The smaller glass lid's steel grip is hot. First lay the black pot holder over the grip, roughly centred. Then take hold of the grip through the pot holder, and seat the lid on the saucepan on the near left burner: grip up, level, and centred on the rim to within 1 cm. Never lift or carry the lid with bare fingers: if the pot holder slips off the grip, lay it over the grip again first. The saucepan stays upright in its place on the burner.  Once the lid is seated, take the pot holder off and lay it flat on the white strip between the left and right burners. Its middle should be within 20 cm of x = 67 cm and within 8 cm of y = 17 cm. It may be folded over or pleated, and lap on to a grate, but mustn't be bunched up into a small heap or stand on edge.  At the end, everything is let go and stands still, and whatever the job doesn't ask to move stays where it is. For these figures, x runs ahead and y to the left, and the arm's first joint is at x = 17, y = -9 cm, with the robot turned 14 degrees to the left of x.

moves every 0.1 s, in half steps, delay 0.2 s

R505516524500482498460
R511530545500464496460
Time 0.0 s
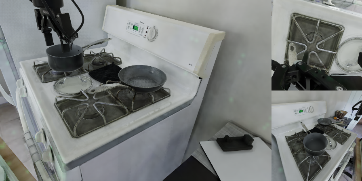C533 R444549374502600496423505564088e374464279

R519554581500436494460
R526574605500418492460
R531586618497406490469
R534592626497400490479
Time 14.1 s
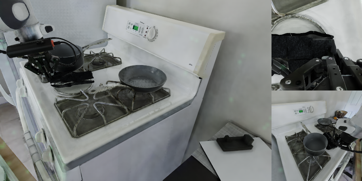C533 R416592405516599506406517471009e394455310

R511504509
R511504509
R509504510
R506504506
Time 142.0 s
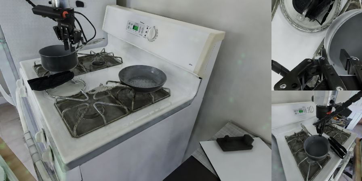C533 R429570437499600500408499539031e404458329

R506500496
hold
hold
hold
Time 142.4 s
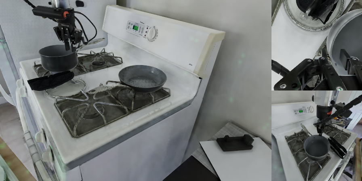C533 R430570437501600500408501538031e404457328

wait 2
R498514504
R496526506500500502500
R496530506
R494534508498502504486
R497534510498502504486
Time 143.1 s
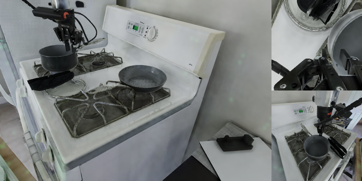C533 R430572436501600501408501538031e404457328

R497532512498502504488
R497528512
R497526512
R497526510
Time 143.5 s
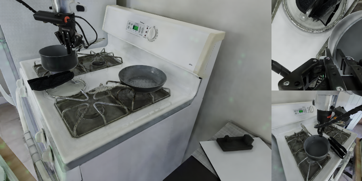C533 R430575436501600500407500538016e405458330

R497528510
R495524510
R495518510
R495514510
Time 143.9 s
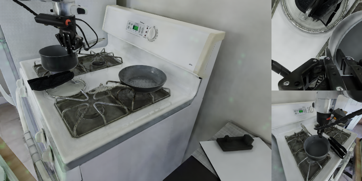C533 R430577436500600500407500537016e406458331

R496510508
R496510508
R496510508
R496508508
R496506508
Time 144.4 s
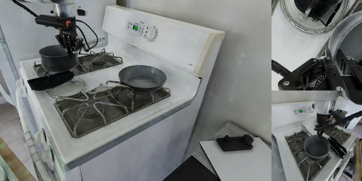C533 R430578436500600500407500537016e407459331

R498502508
R500498508500500500484
R500496506500500500484
R500498502500500500487
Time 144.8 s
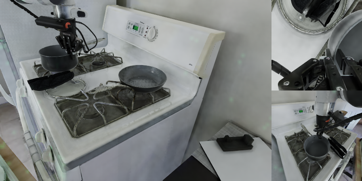C533 R429579437500600500408500539014e407459332

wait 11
R498494500
R498490500500500504496
R500486500
R500482502502500506496
R509482510502500506496
R515480515502500506496
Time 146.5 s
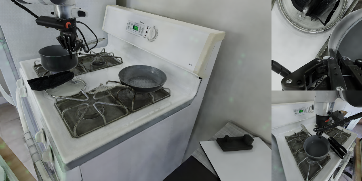C533 R430579437500600500408500539005e408459333

R523482521
R525482523
R525486523
R523490519502496500496
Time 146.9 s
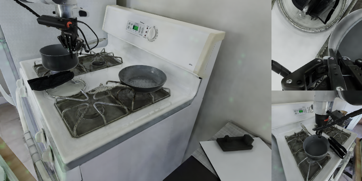C533 R431579439498600500408498540005e409460334

R521494517
R519496511500494496496
R517496509500496496496
R514496507
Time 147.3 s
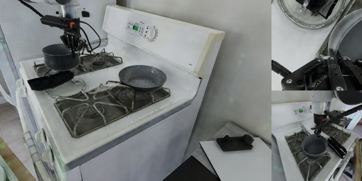C533 R432579441498600500408498540005e411460335

R512498503
R512498503
R510498501
R510498501
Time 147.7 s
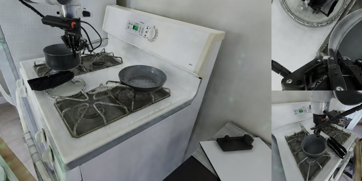C533 R433579441498600500408499539005e411461336

R510498501
R510498501
R510498501
R508498500
R504498500
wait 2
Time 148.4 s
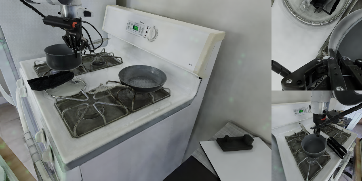C533 R434579441499600500408499539005e412461336

hold
R498500500
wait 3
R498502500500498500514
R498502500500498500505
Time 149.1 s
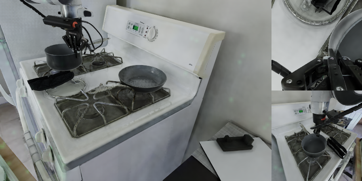C533 R434579441499600500408499539005e412461336

hold
R500504496500500500495
R500508492
R500508492
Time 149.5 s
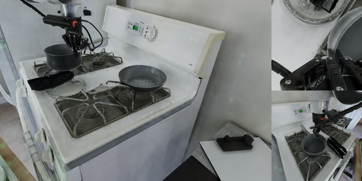C533 R434579442499600500408499539009e412461336

R500508492
R502506492
R502504494
R502502498
hold
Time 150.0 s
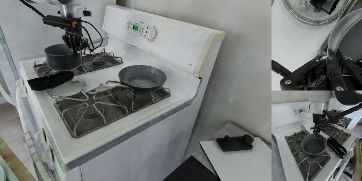C533 R434580441499600500408499539009e412461336

R502500500500500500507
R502500502500500500507
R502500502500500500505
hold
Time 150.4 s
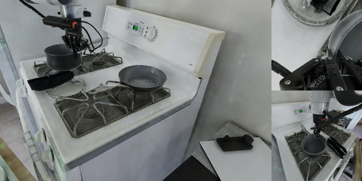C533 R434580441499600500408499539017e412461336

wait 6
R500500502500500500508
R500500502500500500508
R500500502500500500506
hold
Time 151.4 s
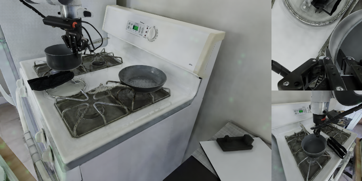C533 R434580441499600500408500539025e412461336

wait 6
R498492500
R498482500
R498468498
R498454496
R495442490
